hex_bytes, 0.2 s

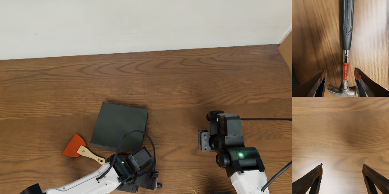R 226 714 211, -1 87 50, 100 0 3, 60. L -52 835 78, 12 99 0, -17 2 -98, 40. Camera 870, 0 89 46, 100 0 0

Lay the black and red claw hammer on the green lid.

8008008008008008005767FA7FF84F8037F780A8FF
